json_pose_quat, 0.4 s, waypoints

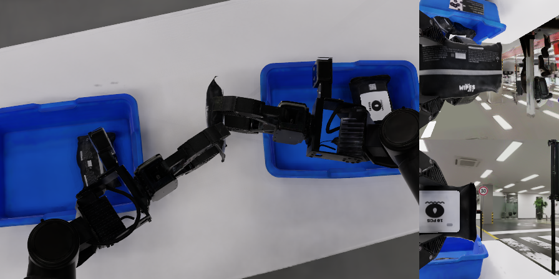R 513 -7 201, 37 93 0, 0 0 -100, 64. L 467 -13 201, 38 -93 -4, 0 -5 100, 65. Camera 219 66 1060, 27 -6 -96, -22 -98 0
{"right": {"position": [0.513, -0.007, 0.201], "rotation": [0.695, -0.693, 0.133, -0.136], "gripper": 0.064}, "left": {"position": [0.467, -0.013, 0.201], "rotation": [0.677, 0.710, 0.132, 0.138], "gripper": 0.065}}

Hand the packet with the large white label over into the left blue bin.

{"right": {"position": [0.512, -0.007, 0.201], "rotation": [0.696, -0.693, 0.131, -0.134], "gripper": 0.092}, "left": {"gripper": 0.058}}
